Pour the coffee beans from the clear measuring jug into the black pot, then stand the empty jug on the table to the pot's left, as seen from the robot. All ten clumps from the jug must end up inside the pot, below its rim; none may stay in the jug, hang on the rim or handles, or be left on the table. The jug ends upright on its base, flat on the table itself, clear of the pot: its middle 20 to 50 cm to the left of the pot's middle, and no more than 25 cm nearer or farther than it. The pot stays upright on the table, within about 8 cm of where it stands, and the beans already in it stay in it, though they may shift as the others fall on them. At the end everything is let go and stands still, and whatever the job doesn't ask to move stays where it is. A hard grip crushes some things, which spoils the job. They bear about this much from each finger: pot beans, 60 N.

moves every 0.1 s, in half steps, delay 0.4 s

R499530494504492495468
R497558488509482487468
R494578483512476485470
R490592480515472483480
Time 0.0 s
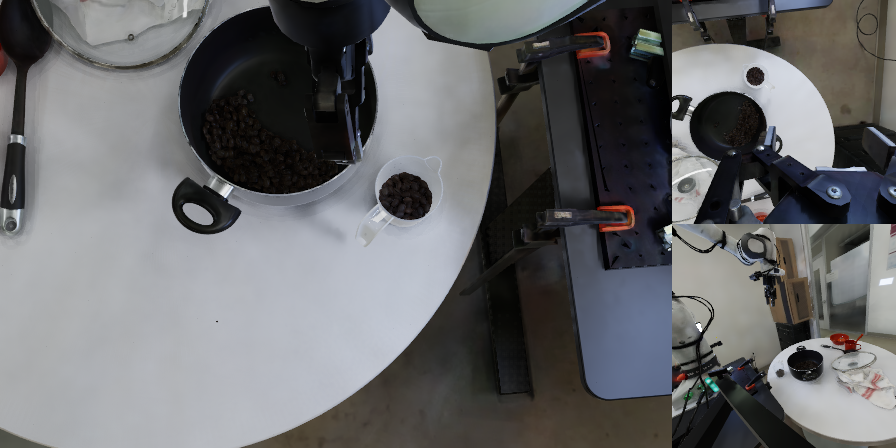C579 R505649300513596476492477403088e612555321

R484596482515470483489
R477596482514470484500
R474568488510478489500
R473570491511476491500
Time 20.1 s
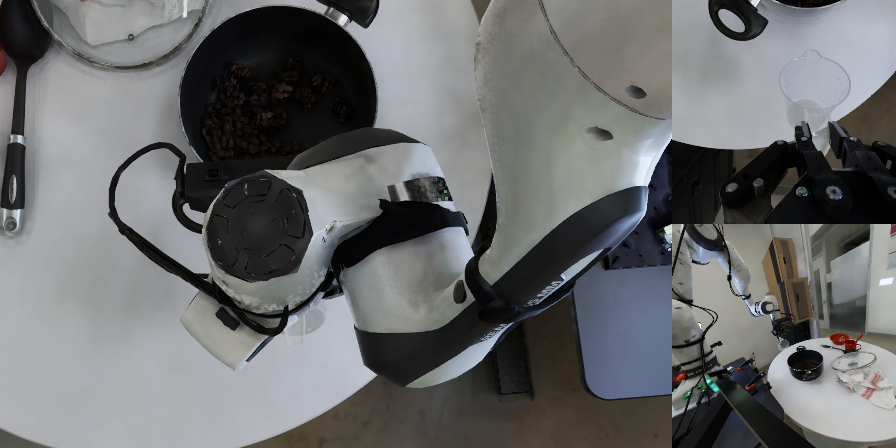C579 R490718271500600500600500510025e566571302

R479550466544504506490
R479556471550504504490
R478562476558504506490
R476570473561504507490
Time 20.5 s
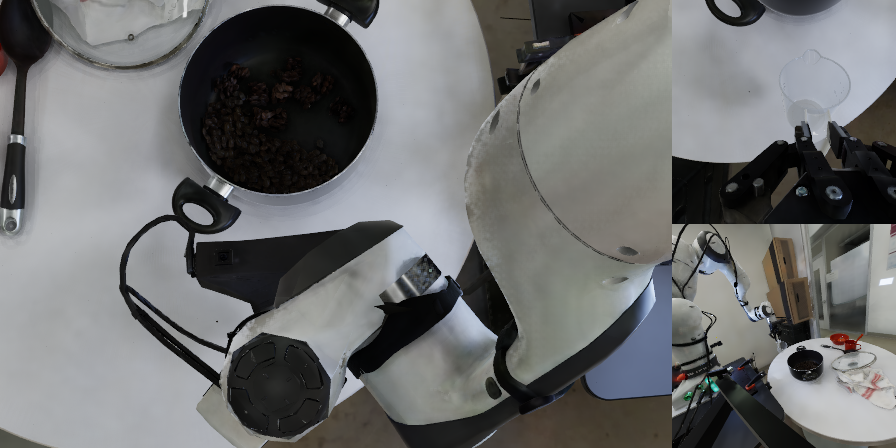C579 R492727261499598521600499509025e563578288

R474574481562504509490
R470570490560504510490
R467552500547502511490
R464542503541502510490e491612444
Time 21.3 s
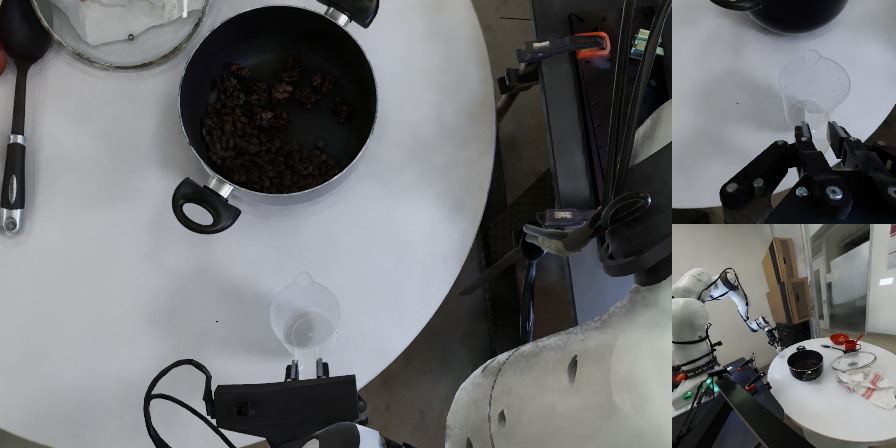C579 R493746255497578563600496509025e560606263

R482504497521502508490
R485502498514502508490
R485504498511502507490
R486506500509500506490
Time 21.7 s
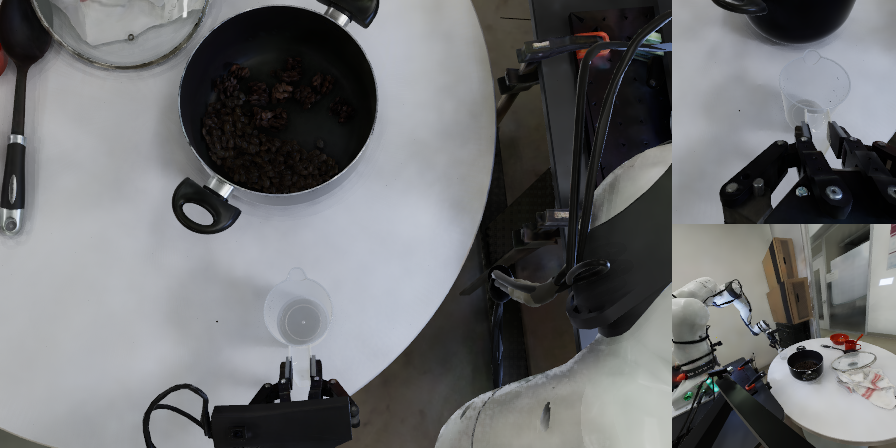C579 R491750256497569572600496508025e559616259

R486508500506500506490
R487506501506500506490
R487506501506502506490
R488504503504502507490
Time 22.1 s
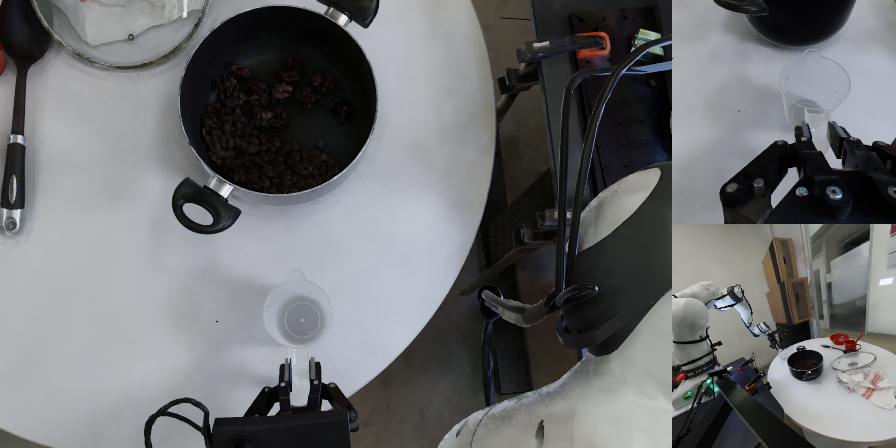C579 R491751255497566575600496507025e559621258

R489504502504502507490
R489504502503500505490
R489504502503500505490
R491502501503500505490
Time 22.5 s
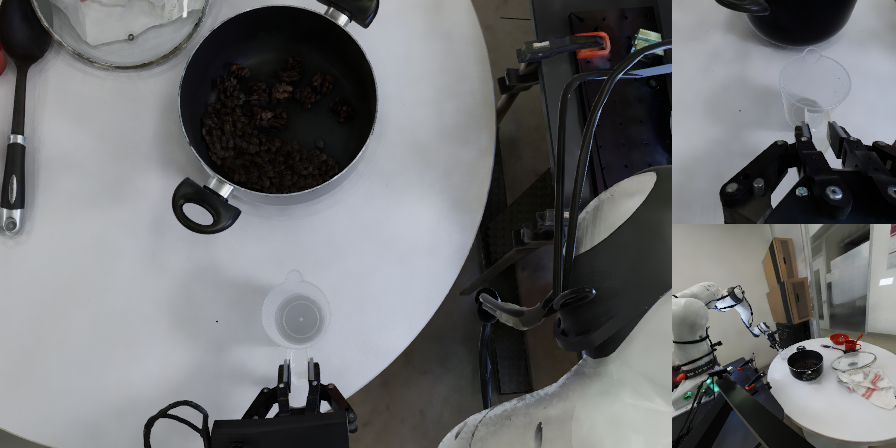C579 R491752255497566575600497507025e559622258

R493502500
hold
hold
hold
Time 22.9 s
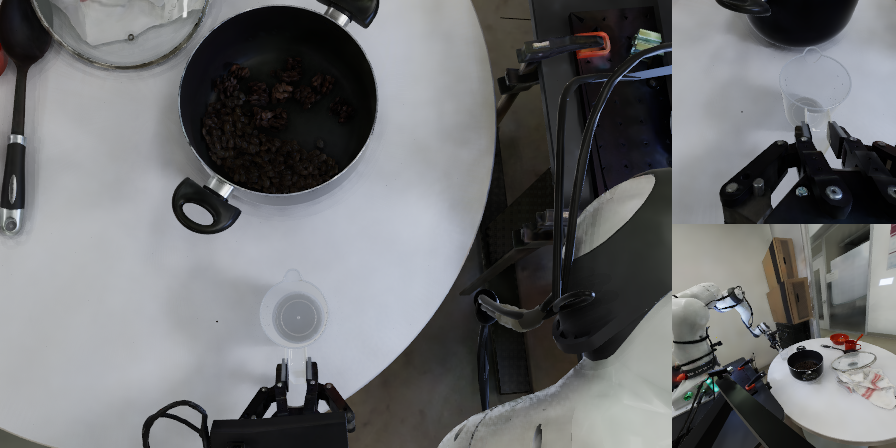C579 R490752256496565576600498507025e559623257

hold
hold
hold
hold
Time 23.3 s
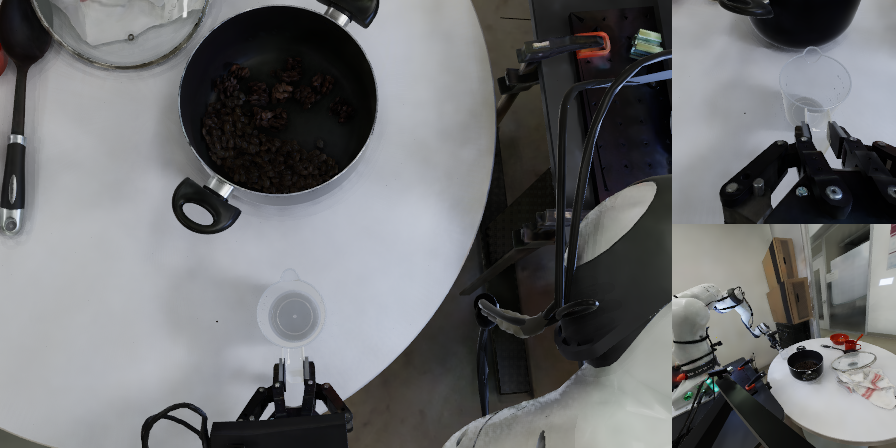C579 R489752256495564576600499507025e560624257

R502500499500502500532
R503498498500502500532
R503496498500500500532
R503494498501500497523
R505452474499500498514
R506412449499500498506
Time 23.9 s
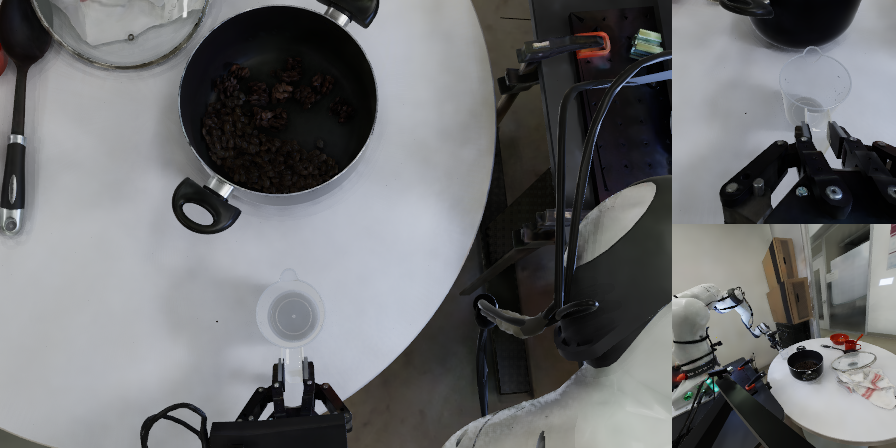C579 R489752255495564576600500507033e560624257

R510372430
R515344418
R518374442500502493500
R519416469499500491500
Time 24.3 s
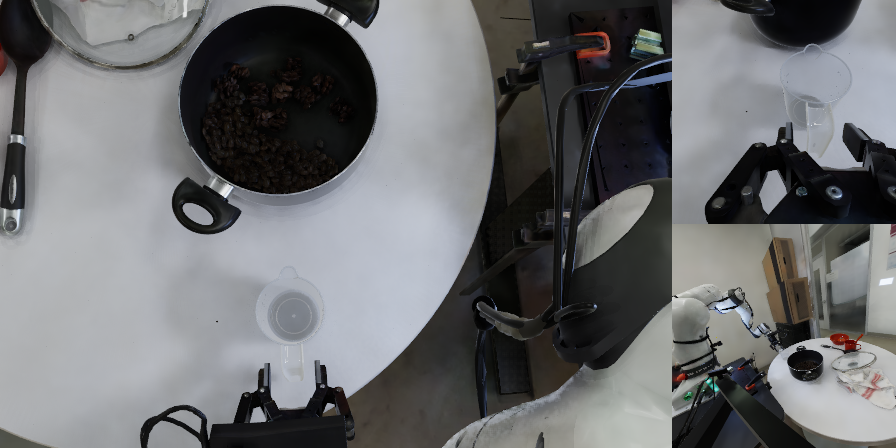C579 R488752254494564576600500507056e560624256

R517458497501500490500
R515480512501500490500
R515486512501500490500
R515486512501500490500
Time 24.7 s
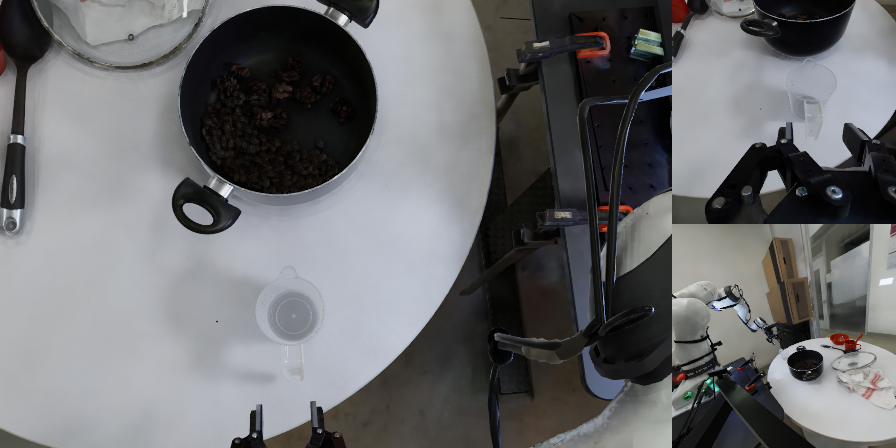C579 R488734242493564576600503507056e563618255

R513486509500500493500
R510486505
R508488502
R507490500
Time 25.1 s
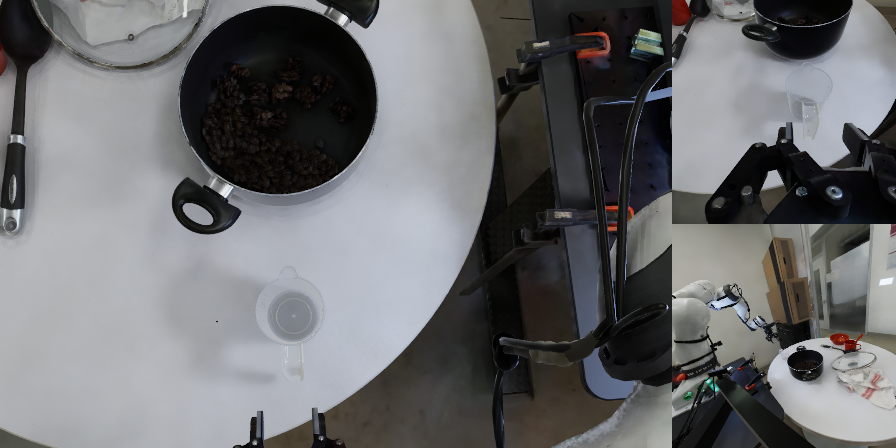C579 R489733242493564577600502507056e564617255

R504492500
hold
hold
R498504501
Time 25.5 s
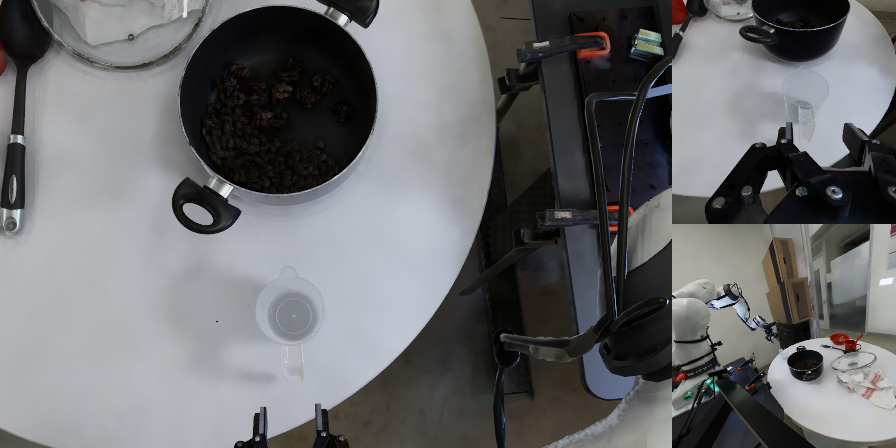C579 R490732243495564577600499507056e564616256

R497504499
R497504499
R496504498
R496504498
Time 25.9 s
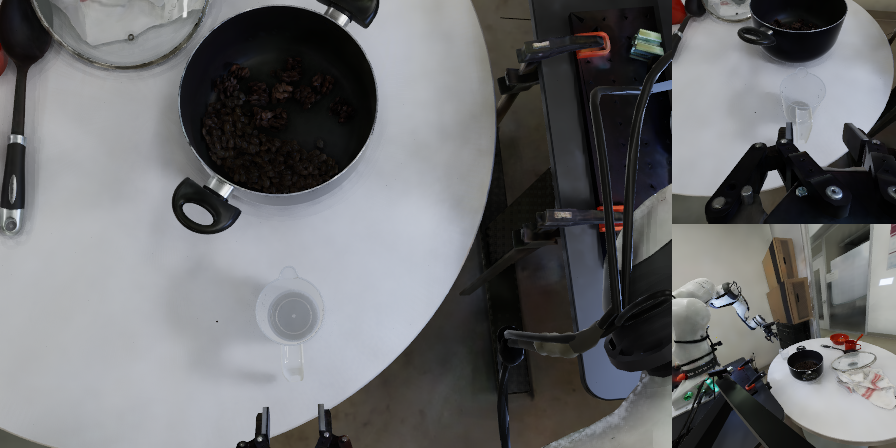C579 R490731243495564576600499507056e564615256

R496504498
R496504498
R496504498
R496504498
R496504498
R496504498
R496504498
R496504498
R496504498
R496504498
R496504498
R496502498
R496502498
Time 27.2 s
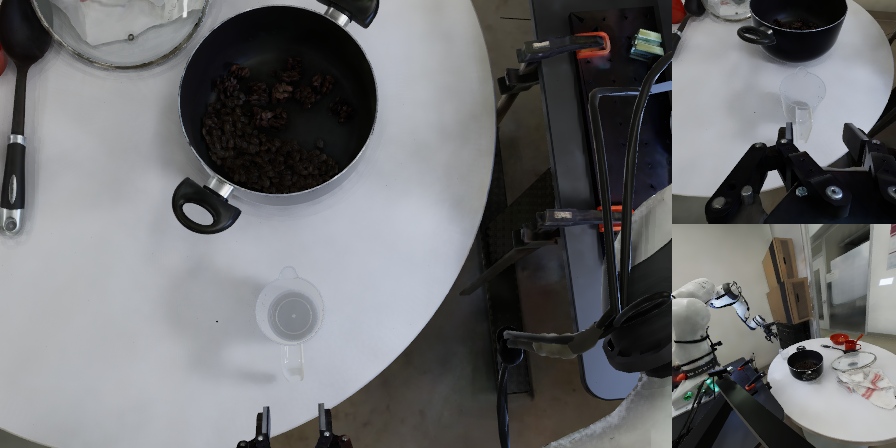C579 R490732243495564577600499507056e564615256

done
